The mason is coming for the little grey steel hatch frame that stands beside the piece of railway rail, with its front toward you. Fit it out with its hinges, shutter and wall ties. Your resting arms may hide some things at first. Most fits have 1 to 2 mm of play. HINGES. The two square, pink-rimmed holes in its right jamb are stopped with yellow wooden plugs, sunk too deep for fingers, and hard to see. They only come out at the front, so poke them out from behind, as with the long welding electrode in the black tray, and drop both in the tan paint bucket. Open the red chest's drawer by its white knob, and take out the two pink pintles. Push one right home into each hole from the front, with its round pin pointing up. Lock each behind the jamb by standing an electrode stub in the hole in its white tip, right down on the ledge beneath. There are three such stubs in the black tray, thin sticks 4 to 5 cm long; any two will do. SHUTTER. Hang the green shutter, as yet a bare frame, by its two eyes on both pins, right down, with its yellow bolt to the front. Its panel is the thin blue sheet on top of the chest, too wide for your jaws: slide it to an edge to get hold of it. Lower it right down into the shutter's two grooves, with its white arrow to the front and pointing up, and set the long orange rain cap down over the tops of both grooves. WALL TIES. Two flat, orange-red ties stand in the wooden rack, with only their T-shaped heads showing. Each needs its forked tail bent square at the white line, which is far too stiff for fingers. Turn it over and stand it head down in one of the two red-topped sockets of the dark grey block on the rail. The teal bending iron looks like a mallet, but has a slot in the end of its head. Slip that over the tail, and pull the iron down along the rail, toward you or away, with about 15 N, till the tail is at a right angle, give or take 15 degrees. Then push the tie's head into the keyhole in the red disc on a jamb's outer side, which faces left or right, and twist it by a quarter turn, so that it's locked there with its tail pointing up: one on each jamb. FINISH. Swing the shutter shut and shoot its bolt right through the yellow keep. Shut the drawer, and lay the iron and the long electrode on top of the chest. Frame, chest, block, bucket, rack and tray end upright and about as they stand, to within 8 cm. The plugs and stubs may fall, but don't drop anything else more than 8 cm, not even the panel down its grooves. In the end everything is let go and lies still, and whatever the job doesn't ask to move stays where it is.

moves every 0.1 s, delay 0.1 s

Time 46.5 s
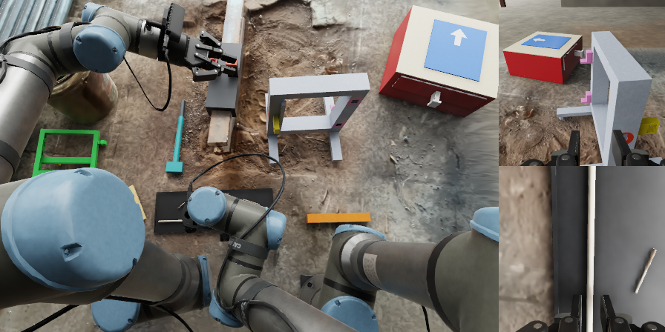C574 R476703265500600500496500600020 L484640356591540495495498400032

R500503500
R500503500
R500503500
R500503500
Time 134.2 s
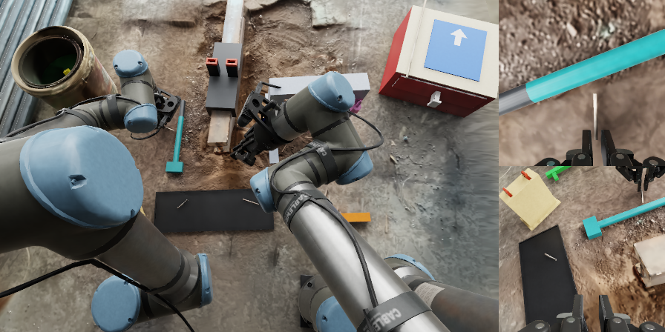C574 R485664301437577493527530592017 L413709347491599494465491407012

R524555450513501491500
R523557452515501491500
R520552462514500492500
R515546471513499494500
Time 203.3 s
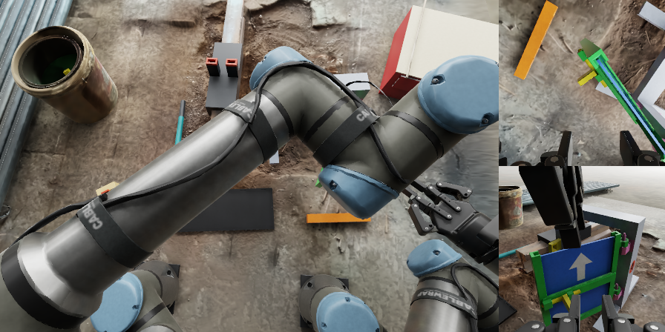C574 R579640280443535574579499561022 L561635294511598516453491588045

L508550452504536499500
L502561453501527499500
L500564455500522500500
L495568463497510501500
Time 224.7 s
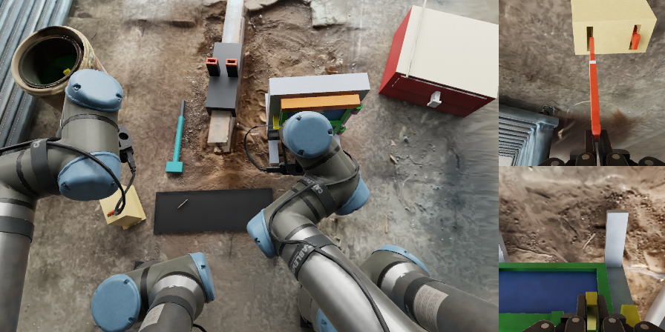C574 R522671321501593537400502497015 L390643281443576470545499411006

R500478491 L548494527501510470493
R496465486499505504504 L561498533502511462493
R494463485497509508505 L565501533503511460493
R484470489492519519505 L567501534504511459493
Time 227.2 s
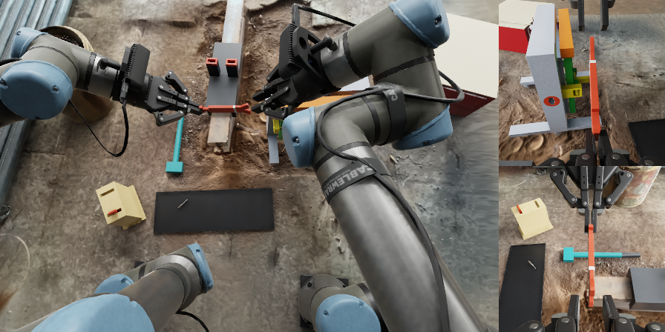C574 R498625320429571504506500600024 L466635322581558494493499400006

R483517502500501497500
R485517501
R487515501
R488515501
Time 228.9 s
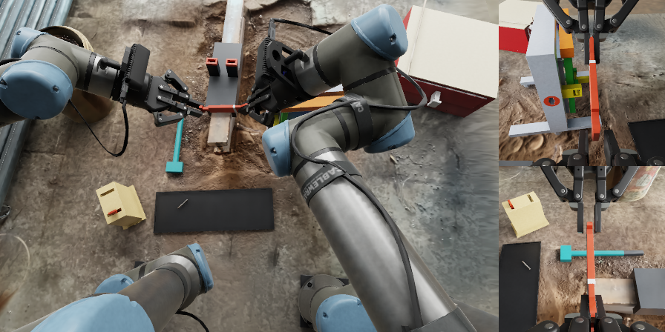C574 R491633320432573504507501600006 L466635321581558494493499400021

L479486502
L480486502
R502500505505496498494 L488491502
R503501509509492496494 L494497501
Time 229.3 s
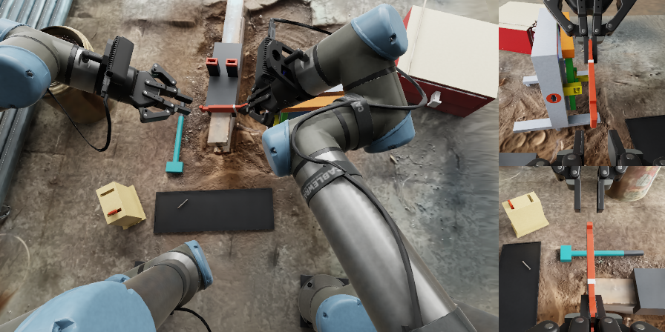C574 R491633321432573504507500600006 L460630322581558494493499400024

R503503519519482493494
R502505526524476491494
R498504533529470491494
R495503535529468491494
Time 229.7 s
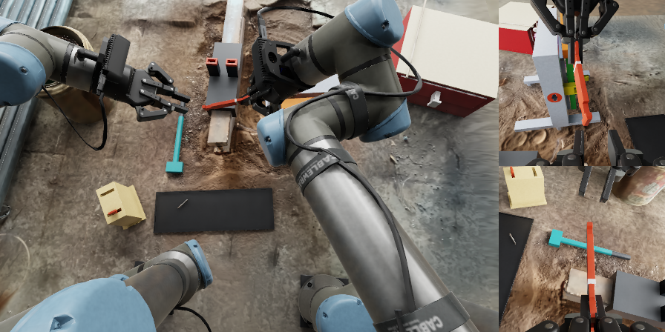C574 R492633328437577508483477596006 L459630322581558494493500400024

R491501536529465492494
R489500537529465493494
R487499537528464494494
R486499537527464494494
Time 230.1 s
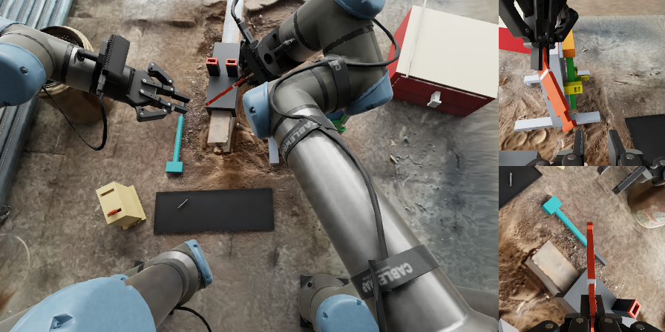C574 R489633341440579510444449565006 L459630322581558494493500400024

R486499537527463493494
R486500536527464493494
R485500536526464493494
R484500535526464493494
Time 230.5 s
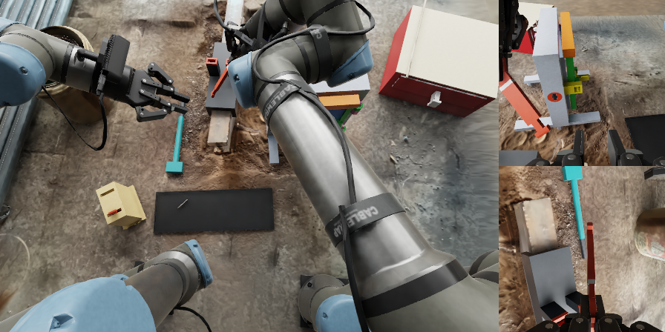C574 R484632354442581511420441513006 L459630322581558494493499400024

R482500534526463494494
R481500532526462496494
R478499531525462499494
R476498531525462501494
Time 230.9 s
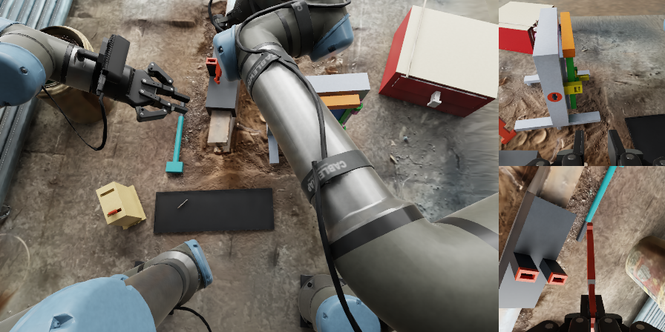C574 R477632367442581510424451456006 L459630322581558494493499400024

R475500529525463502494
R475500528527463502494
R476504524527464500494
R477506522527465498494
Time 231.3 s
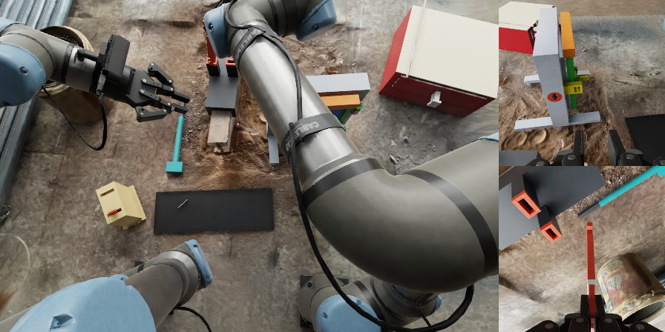C574 R468631377436577507457472414006 L459630322581558494493499400024

R482514515522472496494
R487519510518477496494
R494525505509488498494
R497526503504494499494
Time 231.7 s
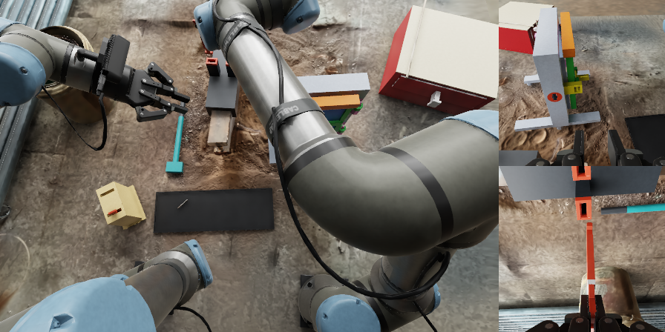C574 R462636382437577506489499401006 L459630322581558494493499400024

R499518500
R500509499
R500503500
R500503500
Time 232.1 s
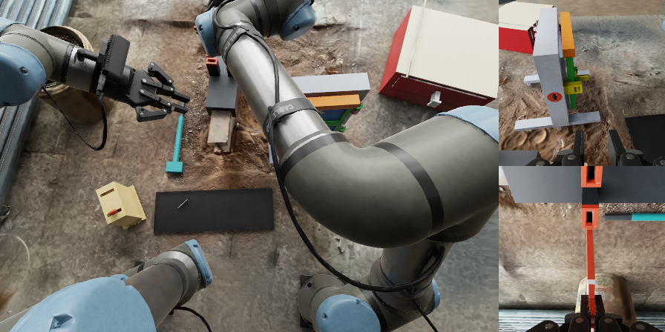C574 R462641383437577506492501400006 L459630322581558494493499400024

R500503500
hold
hold
hold
hold
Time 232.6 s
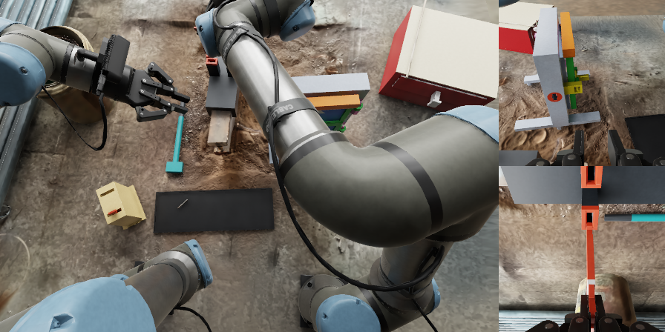C574 R462641383437577506492500400006 L459630322581558494493499400024

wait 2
R502503500
R503506499500499501494
R503509500
R502509500
R501510500
R500510500
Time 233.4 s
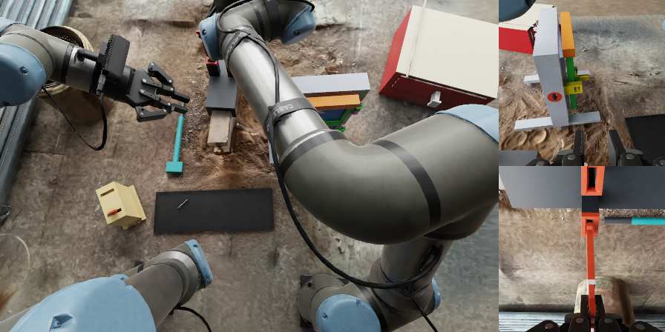C574 R462644383436577505493500400006 L459630322581558494493499400024

R500510500
R500509500
R501510500
R501510500
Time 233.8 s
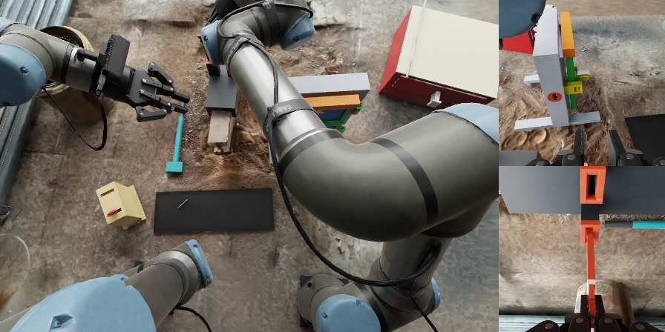C574 R462648383436577505493500400006 L459630322581558494493499400024

R500510500
R500509500
R500509501
R501510500
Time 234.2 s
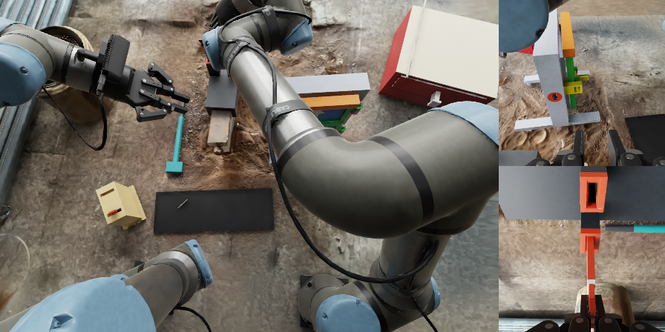C574 R462652383436577505493500400006 L459630322581558494493499400024

R501510500
R501510500
R500509501
R500509500
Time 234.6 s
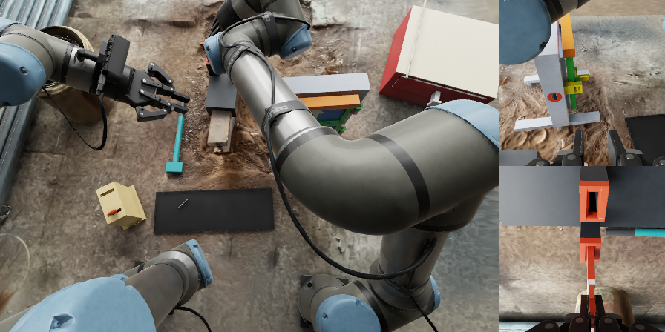C574 R462655383436577505493500400006 L459630322581558494493499400024

R500508500
R501508500
R501505500
R501502500
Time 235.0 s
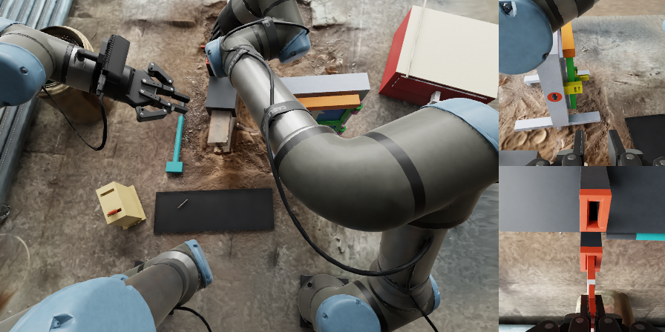C574 R462658383436577505493500400006 L459630322581558494493499400024

hold
hold
hold
R500499500500500501516 L494506493498500505500
R500499500500500500516 L488512487496500511500
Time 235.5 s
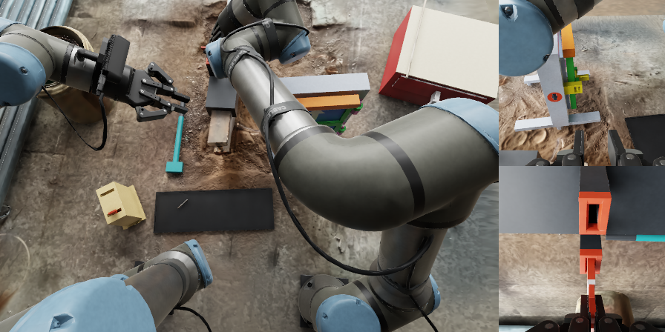C574 R462659382436577505493500400006 L459630322581558494493499400024

R508491500500500500516 L475524473491500522500
R515483499500500500506 L467532465488499530500
R524469498505495500500 L458538457486497537500
R528463496509490500500 L455538456487496539500
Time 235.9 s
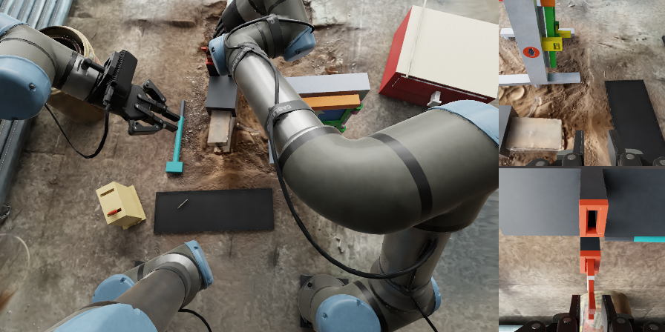C574 R466656382436577505493500400022 L449639312561578486496486401024

R528467492519478499500 L452536455488494541500
R525474489525470499500 L451535455489493541500
R522480485530465498500 L451533455492491542500
R523481483529465498500 L450532455494491542500
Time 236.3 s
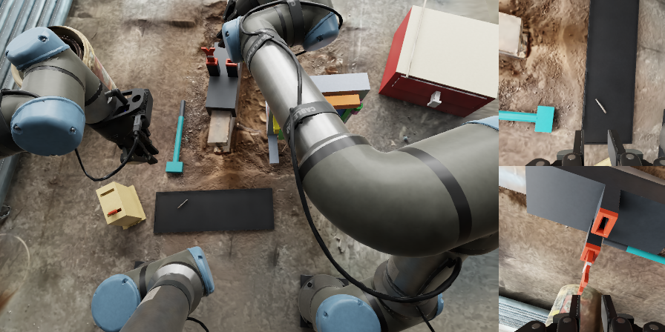C574 R476645379436577505521524405022 L432653296517595475515473405024

R523481482530465498500 L450529456497491542500
R524482482530464499500 L450527457498491542500
R524483482530465499500 L453523460500493540500
R524482481530465499500 L456520462501494538500
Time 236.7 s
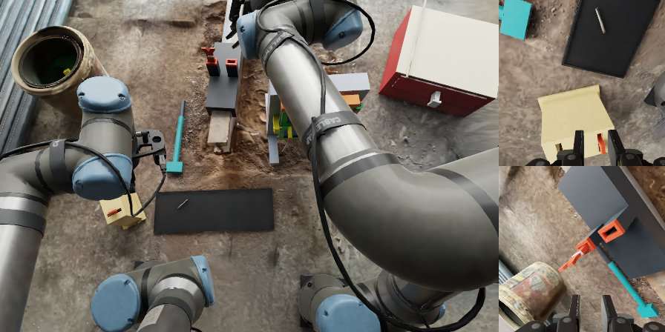C574 R484639373435576504558553439022 L414663279469590470539483409024

R523482481530465499500 L467514472502496528500
R523482481530465499500 L477510480502497521500
R523483482531465500500 L490504491502499510500
R523482481531465500500 L496502496501500504500
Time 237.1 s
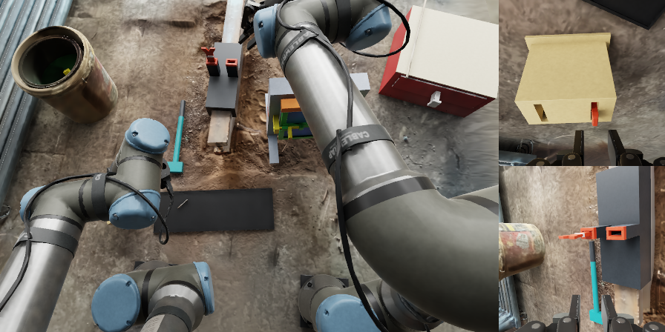C574 R493633367434575504575566493022 L402669269442575469547499411024

R523482481531465500500
R523482481531466500500
R523483481532466500500
R523483481532466500500
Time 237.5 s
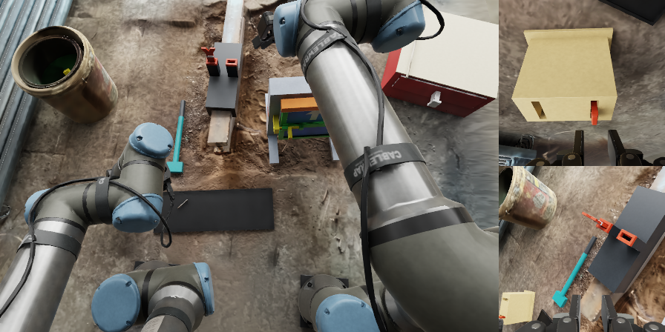C574 R501627360432574504565557550022 L402669269441575469546500411024

R523482481532467500500
R523482481532467500500
R522483481531468500500
R521484482530469500500
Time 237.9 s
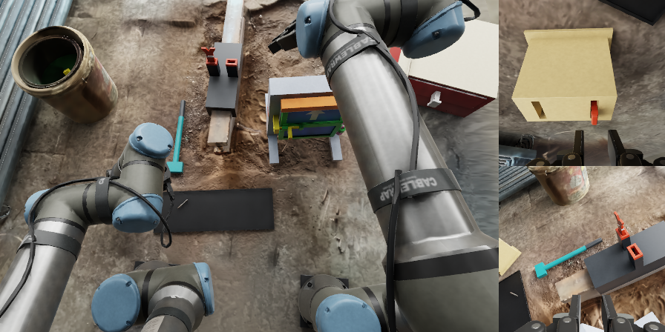C574 R510621353431572504534528590022 L402669269441575469546500411024

R516488487523477500500
R511491490517484500500
R505495495508493500500
R502497497503497500500
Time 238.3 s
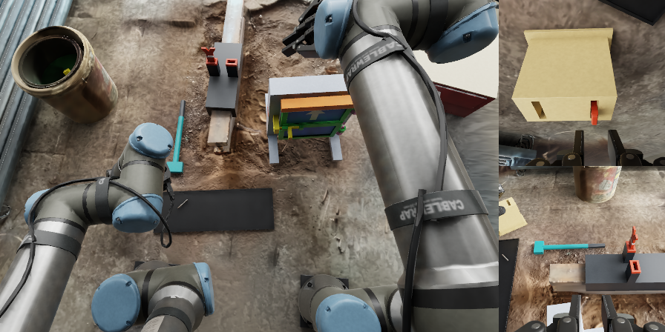C574 R515617349430571504508502600022 L402669269441575469546500411024

hold
hold
hold
hold
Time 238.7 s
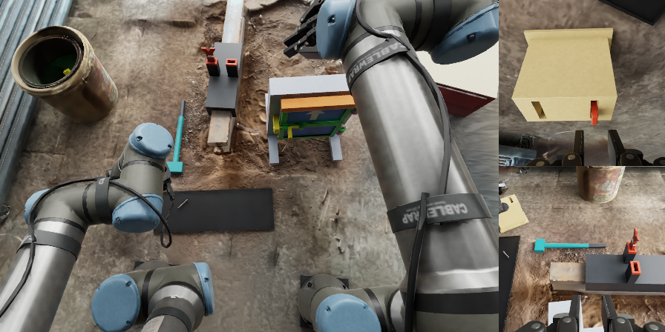C574 R516617348429571504507501600022 L402669269441575469546500411024

L494507497
L488514493
L484518491
L485517492
L490512495
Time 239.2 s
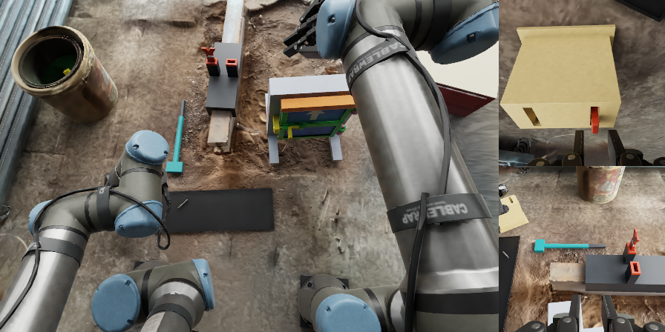C574 R516617349429571504507501600022 L398674267441575469546500411024

L493508496
L497502499
L498501499
L500499500499500501476
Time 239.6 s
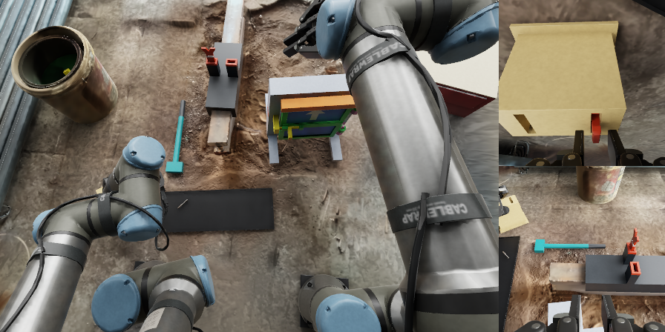C574 R516617349429571504506501600022 L396676266441575469546500411024

L500499500499500501476
L501499501500500500477
L500499501500500500493
L500500501500500500493
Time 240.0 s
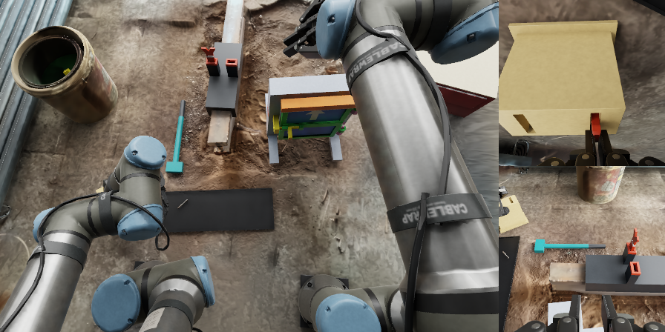C574 R516617349429571504506501600022 L396676266441574469546500411007

L500500500500500500493
hold
hold
hold
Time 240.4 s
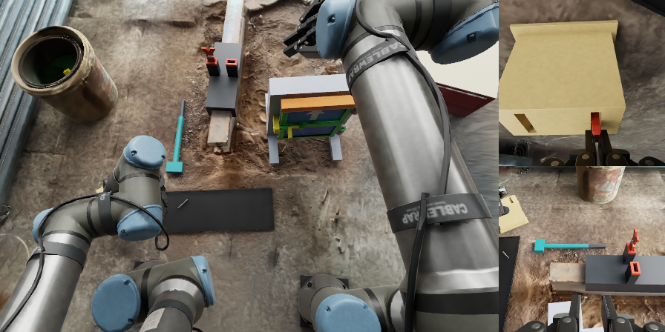C574 R516617349429571504506501600022 L396676266441575469546500411007

hold
L500492500
L500483500
L499470501
L500465501
